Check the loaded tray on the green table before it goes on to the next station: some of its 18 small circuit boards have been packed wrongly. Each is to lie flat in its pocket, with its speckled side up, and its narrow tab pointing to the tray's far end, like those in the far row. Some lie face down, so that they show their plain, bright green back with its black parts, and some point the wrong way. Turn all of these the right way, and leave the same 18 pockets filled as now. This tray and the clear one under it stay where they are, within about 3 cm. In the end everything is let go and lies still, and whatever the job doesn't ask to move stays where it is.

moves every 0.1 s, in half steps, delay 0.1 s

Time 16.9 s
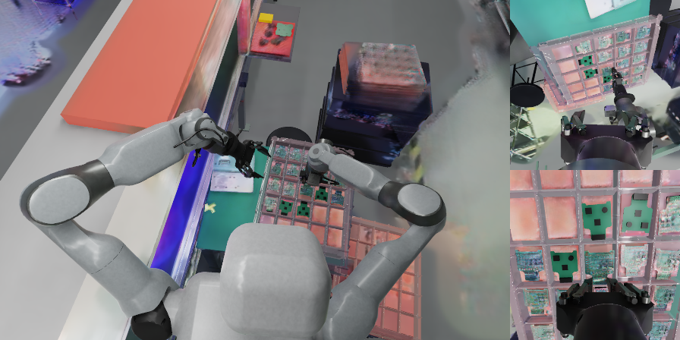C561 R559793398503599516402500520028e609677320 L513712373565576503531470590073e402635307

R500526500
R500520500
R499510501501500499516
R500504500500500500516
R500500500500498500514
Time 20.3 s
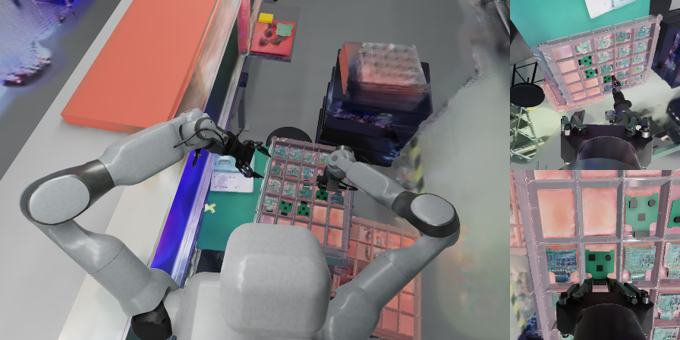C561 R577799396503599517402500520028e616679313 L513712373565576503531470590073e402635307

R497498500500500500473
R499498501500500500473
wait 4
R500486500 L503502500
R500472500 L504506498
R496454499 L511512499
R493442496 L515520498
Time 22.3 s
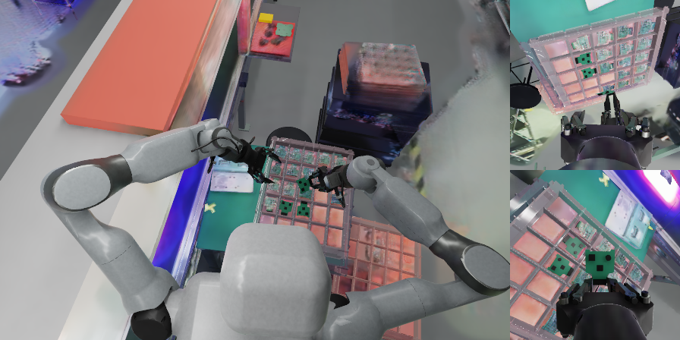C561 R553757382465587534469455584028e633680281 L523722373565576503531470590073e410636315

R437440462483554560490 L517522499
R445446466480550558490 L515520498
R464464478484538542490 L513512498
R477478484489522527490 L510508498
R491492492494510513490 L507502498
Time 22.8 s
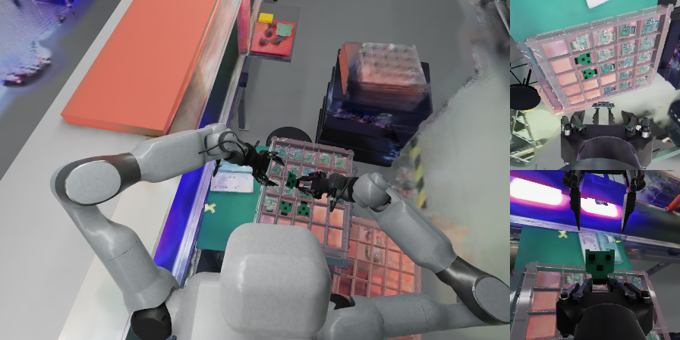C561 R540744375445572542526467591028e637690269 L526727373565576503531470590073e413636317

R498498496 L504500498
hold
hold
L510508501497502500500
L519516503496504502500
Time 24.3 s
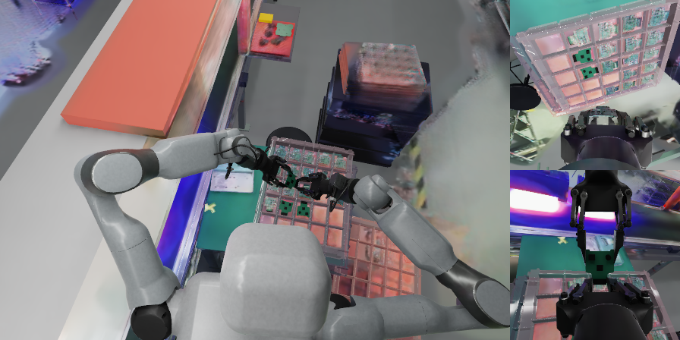C561 R539743374443570543530470590028e638691267 L534736374565576500533472590053e421640325

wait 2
R500500500500500500537
R500500500500500500537
R500500500500500500532
R500502500500500500513
L500500500489484501490
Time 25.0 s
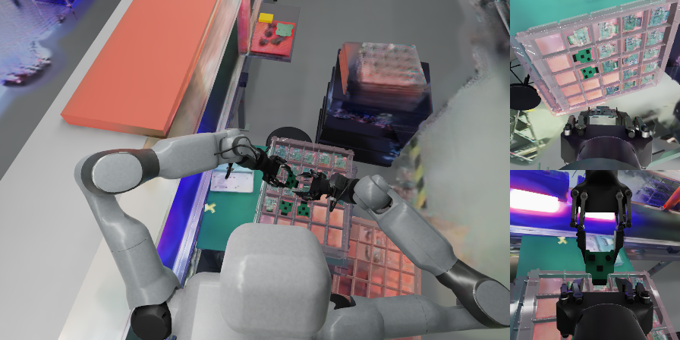C561 R539743374443570543530469590063e638692267 L535736374565576500533472590053e421640325

L500500500475470501490e487510505
R501500501 L500500497453446501490e486510504
R500500503 L501500499436426499490
R499502501 L498502496431420499490
L500502494431418499490
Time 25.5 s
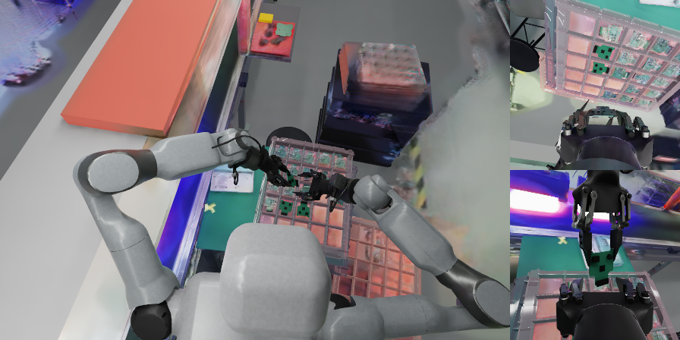C561 R539743374443570543530469590064e638691267 L534736375565576501487510599053e419641325

R499502501 L500502494431420499490e518482489
R499500501499500501500e497484503 L500500494429420501490e532470483
R499500501e497482503 L493502502429418503490
R502498504499502499500 L494502503428414502490
R497498503 L494502503425410502490
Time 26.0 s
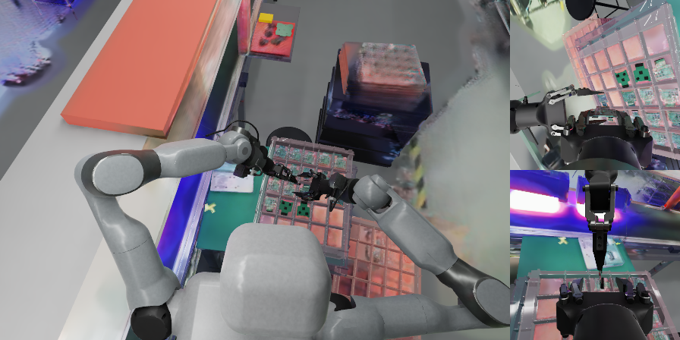C561 R539743374443570542531470590064e637690268 L534737373566575500432560542053e423637323

L494502503422406502490
L494502503418402501490e504500501
L496500502412400501490e488514513
L500500494412404499490
L500498494418408498490
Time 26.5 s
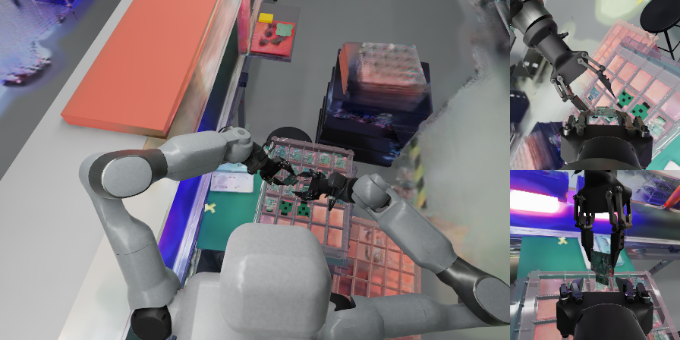C561 R538743374443571542531471591064e637689268 L533737373565576501436555446053e427635322

R500500503499500501484 L499498499445436501490e482518514
R500500500499500501484 L500498500469464502490e478520515
R500500500500500500489 L506498500486484498490
Re500490497 L503500500
Re500490497
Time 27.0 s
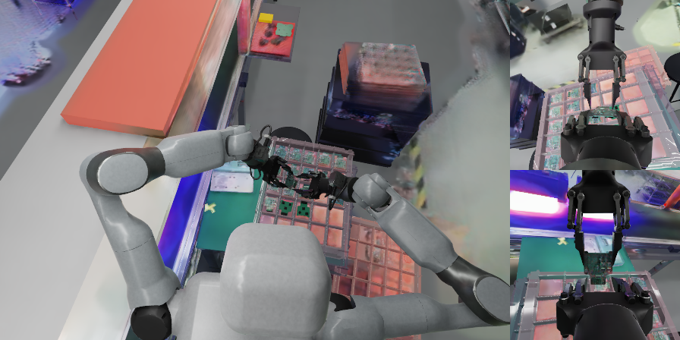C561 R538743375443571542531471591049e637688269 L533737372565576500467528410053e425638325

hold
hold
hold
hold
hold
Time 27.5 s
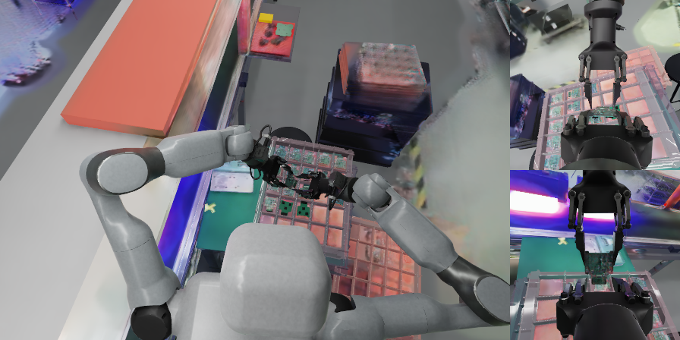C561 R538743375443571542531471591049e637687268 L533737372565576500467528410053e424638325

hold
R501500499500500500460
R503500497500500500460
R503502497500500500462
R503502500500500500473
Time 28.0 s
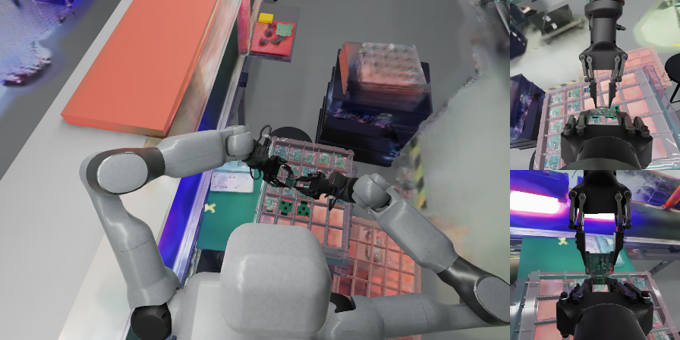C561 R538743374443571542531471591028e637687268 L533737372565576500467528410053e424638325

R503502500500500500473
R503502500500500500473
L499500501500500500522
L499498501500500500522
L499498501500500500519
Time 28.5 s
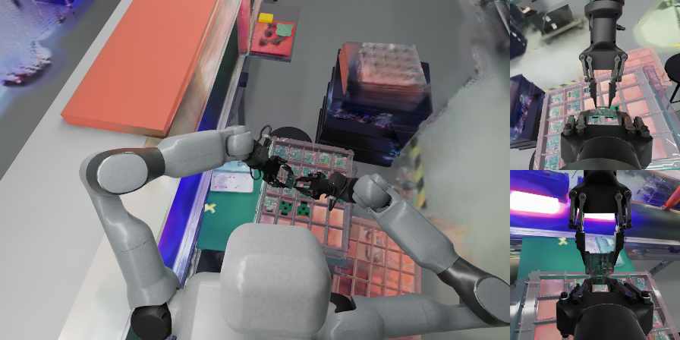C561 R538743374443571542531471591028e637688268 L533737372565576500467528410061e424638325

L499500501500500500506e485512508
R509508502 L483482501e470508497
R517518505 L471464496
R540540515505490488490 L445432496
R559556524512480475490 L423410492
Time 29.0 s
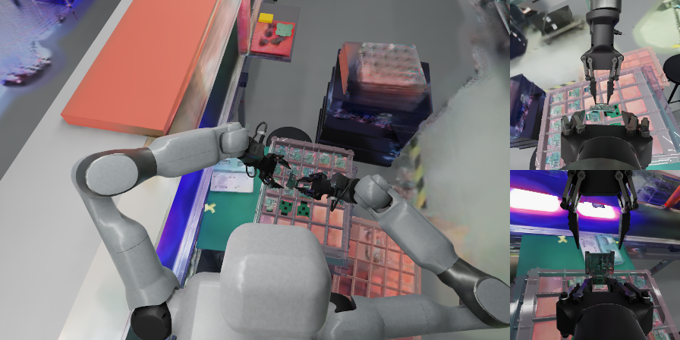C561 R541746375443571542528469591028e637688268 L529732372565576499467527410073e418638322

R571566535518464457490 L412398496
R570568536520450445490e481438553 L411398494503498500500
R568568538517444440490e472426569 L419408494504496498500
R570566539515442438490 L429418495504496498500
R566568541511438440490 L452446494e472490453
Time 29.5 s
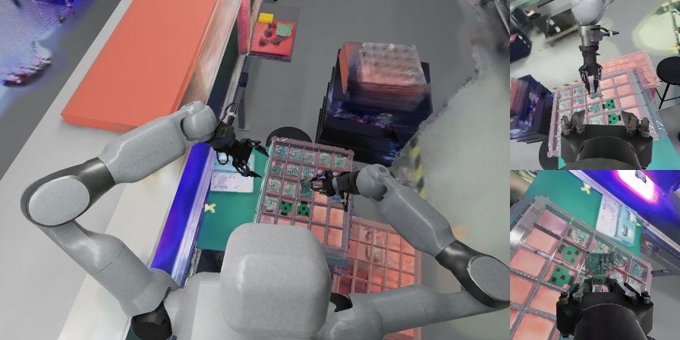C561 R558762383461585536475453585028e633679278 L508708369566575501468529410073e403634306

R563574538504436442490 L469464499503498500500e486492468
R558578537500434443490 L483486501
R556578537497432446490 L493496502
R542578528493432451490
R532574521491434454490
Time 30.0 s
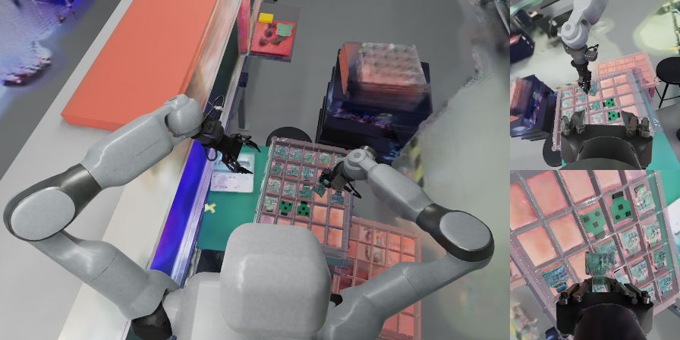C561 R573780392488596524415478548028e622668298 L503702369566575502469530410073e399633300

R512554511490450467490
R502536504492468479490
R497518503495484490490e485506522
R496508502
R494500503
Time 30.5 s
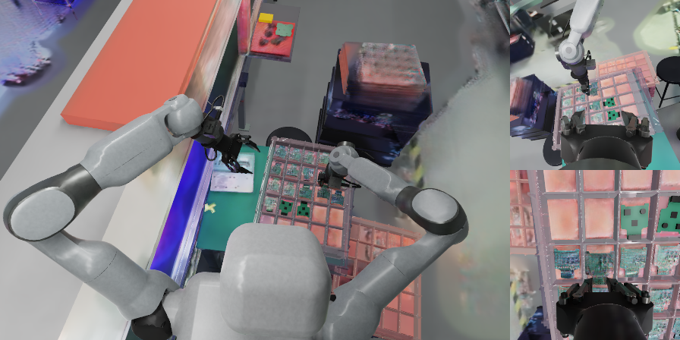C561 R577790394503599516402500519028e613667311 L503702369566575503469530410073e399633300

R496498502
hold
hold
hold
hold
hold
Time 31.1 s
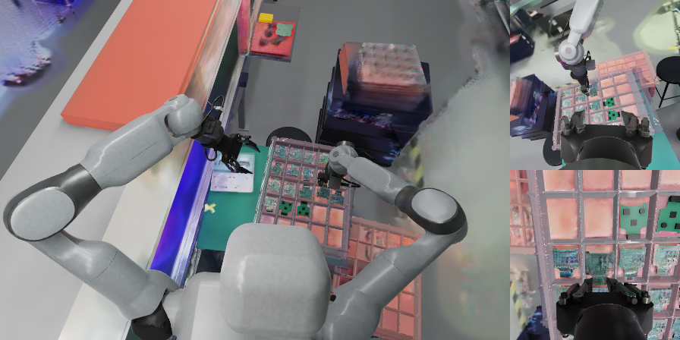C561 R576790394503599516402500519028e613668312 L503702369566575503469530410073e399633300

hold
R501514499
R501528499500502500490
R503536497
R503536497
R503528500
R501522499
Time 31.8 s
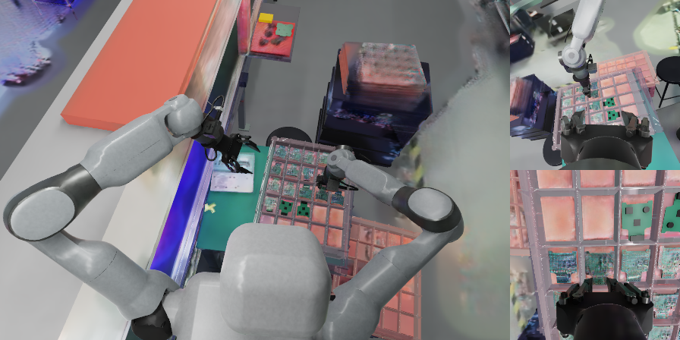C561 R576796394503599516402500519028e612670313 L503702369566575503469530410073e399633300

R503512500500500500516
R501506499500500500516
R503502500501500499514e493490502
Re493490502
hold
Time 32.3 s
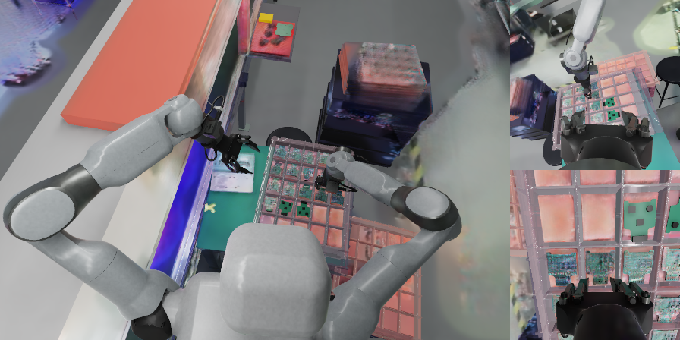C561 R577798394503599517402500520043e612671314 L503702369566575503469530410073e399633300

hold
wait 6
R500484500
R500468500
R500456503
R500454503
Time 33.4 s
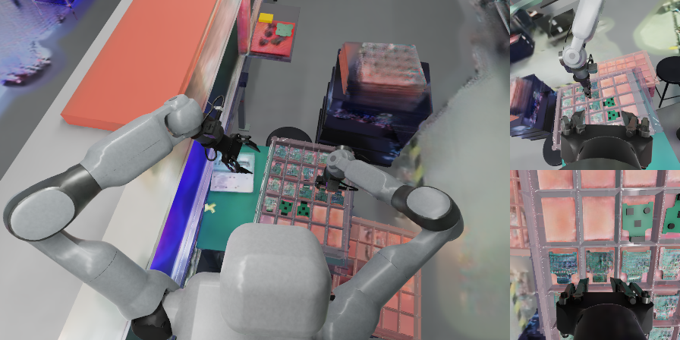C561 R576794394504599516402500519043e612668313 L503702369566575503469530410073e399633300

R490468496505522507500
R481482491511542512500
R466488475514568521500
R453486465517586529500
R446488459516590533500
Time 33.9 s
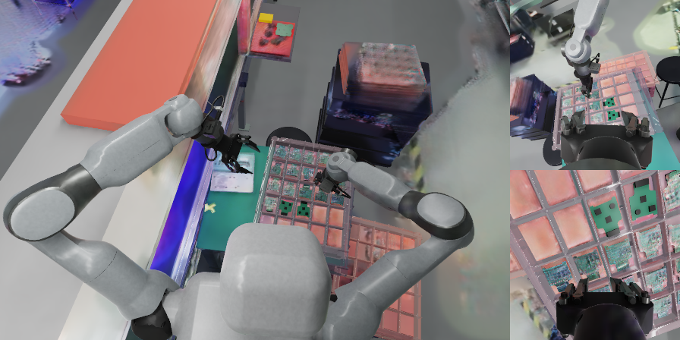C561 R572788392501597525418487555043e616667308 L503702369566575503469530410073e399633300

R444492457513592536500
R441494460509590538500
R441498458508588539500
R441500460503590538500
R440506456499588540500
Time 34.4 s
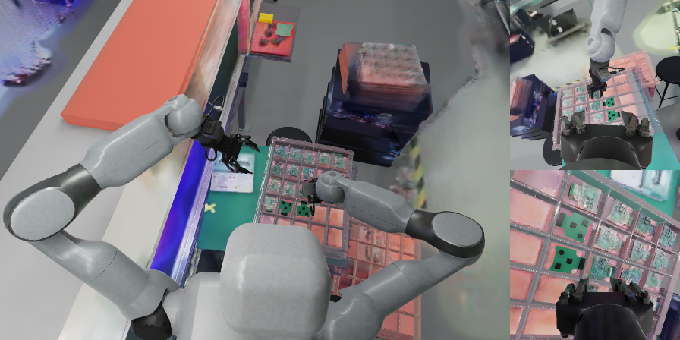C561 R559786384496593536492464593043e623674301 L503702369566575503469530410073e399633300

R459500465497604533500e412384547
R463500461493624534500e431430546
R464506451488638535500e435456554
R459514441481650536500e431470561
R460522431475660534500e424480572
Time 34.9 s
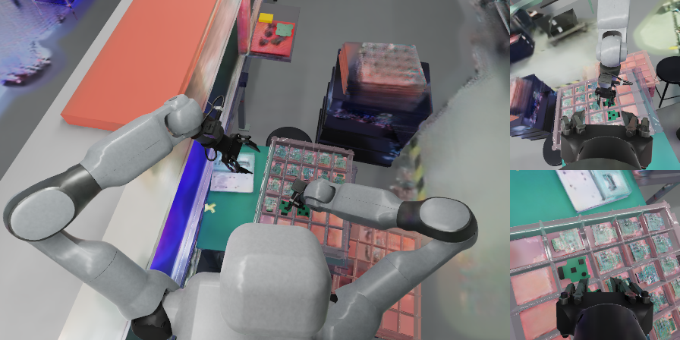C561 R545785380490592539552472581043e614664308 L503702369566575503469530410073e399633300

R461528421469668531500e427500577
R468534417463672526500e436526580
R474536412460670523500e504660573
R482534419463640517500e527706557
R482534416464604516500e531696534
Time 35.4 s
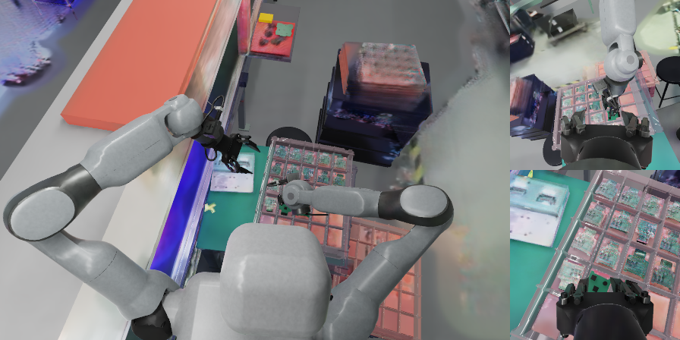C561 R537787375502594534599494508043e607670318 L503702369566575503469530410073e399633300

R486524444476552511500e519618512
R488512484492514506500
R499504499
hold
hold
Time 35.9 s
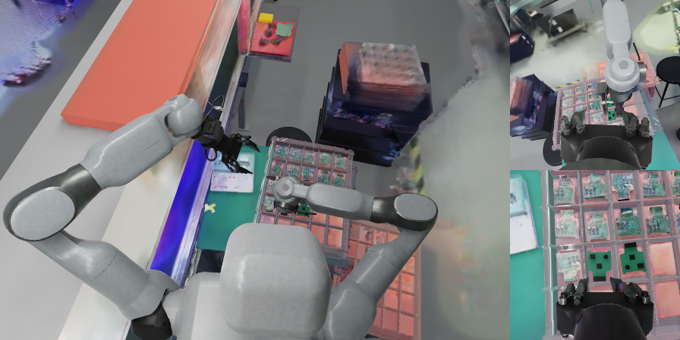C561 R535790365506598520597499475043e610692322 L503702369566575503469530410073e399633300

hold
R503514503
R506528503
R507536501
R504536498e504532498
R503528497e504532498
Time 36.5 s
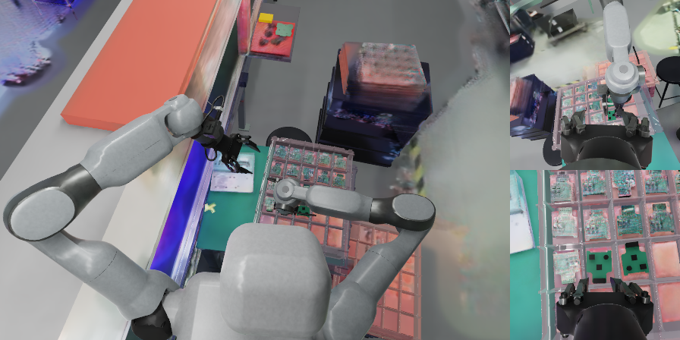C561 R535795366506598521597499475043e611694322 L503702369566575503469530410073e399633300

R501522496
R500510500500502500460
R500504503500502500460
R500502500500500500469
R500502500500500500476e503510497
